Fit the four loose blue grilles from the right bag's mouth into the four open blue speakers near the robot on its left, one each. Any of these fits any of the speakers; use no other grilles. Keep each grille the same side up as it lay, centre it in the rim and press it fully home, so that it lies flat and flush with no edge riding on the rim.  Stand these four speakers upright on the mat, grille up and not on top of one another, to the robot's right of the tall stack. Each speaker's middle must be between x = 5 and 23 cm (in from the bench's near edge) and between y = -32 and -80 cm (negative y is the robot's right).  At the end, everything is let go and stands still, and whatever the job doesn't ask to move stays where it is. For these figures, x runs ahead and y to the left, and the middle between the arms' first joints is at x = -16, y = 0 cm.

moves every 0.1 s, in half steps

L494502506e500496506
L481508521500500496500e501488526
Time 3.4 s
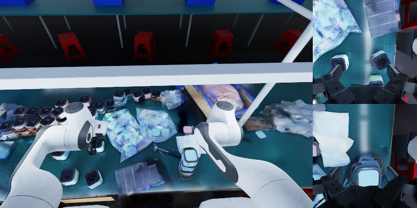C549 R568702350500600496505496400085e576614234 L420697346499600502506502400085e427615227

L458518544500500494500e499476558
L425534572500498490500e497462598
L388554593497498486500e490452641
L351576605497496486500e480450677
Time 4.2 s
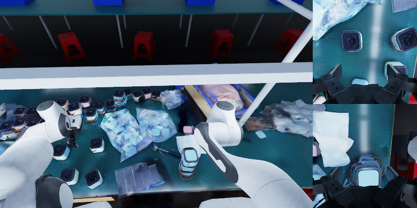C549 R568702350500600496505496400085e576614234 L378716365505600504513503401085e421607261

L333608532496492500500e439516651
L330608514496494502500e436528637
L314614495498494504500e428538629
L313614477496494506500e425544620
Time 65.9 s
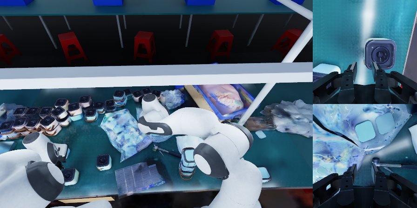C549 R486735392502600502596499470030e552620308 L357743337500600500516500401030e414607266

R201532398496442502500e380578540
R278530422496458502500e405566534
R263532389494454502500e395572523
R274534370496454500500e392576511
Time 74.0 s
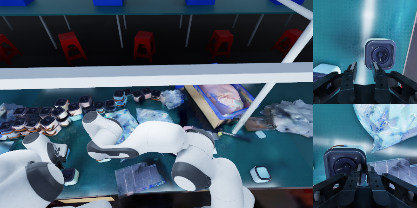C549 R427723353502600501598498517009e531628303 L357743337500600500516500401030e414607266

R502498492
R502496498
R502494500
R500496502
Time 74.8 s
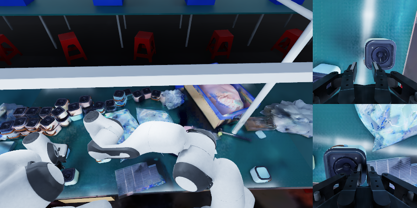C549 R427722352500600500598500518009e532627303 L357743337500600500516500401030e414607266

hold
R511500514500502498491e502500502
R540500548502508498491e514492505
R593498598504518496491e537482510
R661498651508530494491e563470513
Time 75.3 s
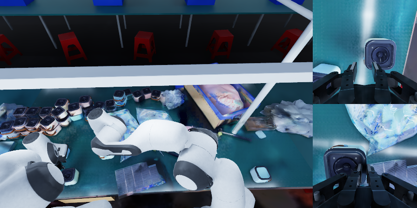C549 R431723357501600501599499514009e533627303 L357743337500600500516500401030e414607266

R735494693510542492491e589458512
R693494645506532494491e574464507
R743492645508538492491e586458496
R797492636508548492491e599452481
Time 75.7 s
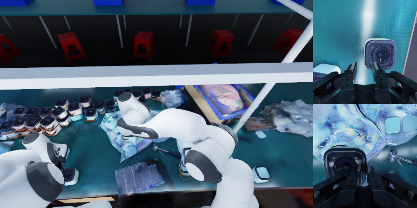C549 R469722388506600504599495491009e547621306 L357743337500600500516500401030e414607266

R728494590506538494491e575462479
R800494586506546492491e591458466
R702494543504532494491e561470469
R780494533504544494491e576464454
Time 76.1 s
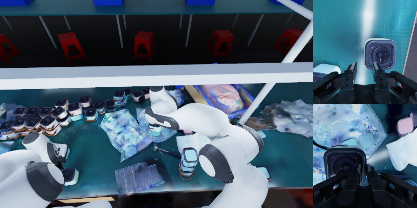C549 R512722403510599504594492468009e559616303 L357743337500600500516500401030e414607266

R857496506502558494491e587460434
R786496495502546494491e567468443
R842498454502556496491e572466421
R714496452502538496491e543476438
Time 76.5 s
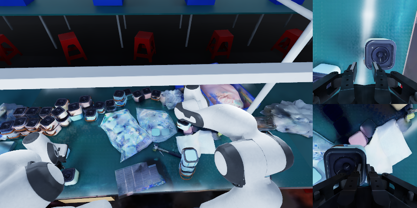C549 R563722403513599500581490443009e571611295 L357743337500600500516500401030e414607266

R754502406502550498491e544476416
R790508355502560500491e539476394
R723508378502548500491e528482413
R736512331502554502491e521484395
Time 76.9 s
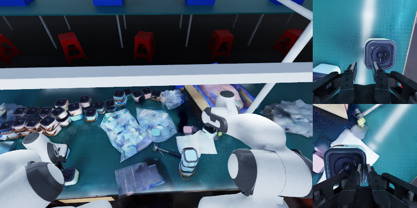C549 R600724388512599497564490424009e577608285 L357743337500600500516500401030e414607266

R713516296504560504491e505488384
R643512343504544502491e498492408
R632516318506546504491e483496401
R607520307506548506491e471500399
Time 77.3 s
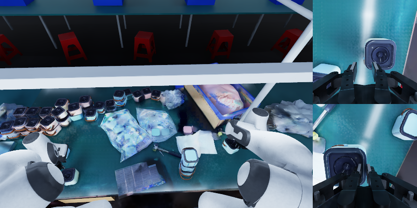C549 R631729357506600495537493407009e578607270 L357743337500600500516500401030e414607266

R591528294508552506491e459504398
R569530299508550508491e449508402
R540524328510544506491e446510414
R518516373508532502491e449512432
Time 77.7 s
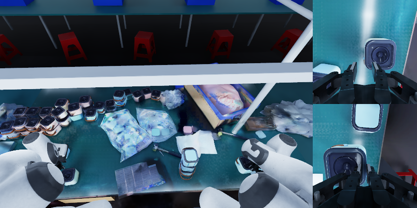C549 R641735327499600498511498401009e573608258 L357743337500600500516500401030e414607266

R507504426506520500491e460510454
R503494468504508496491e473506473
R506488492
R510486504
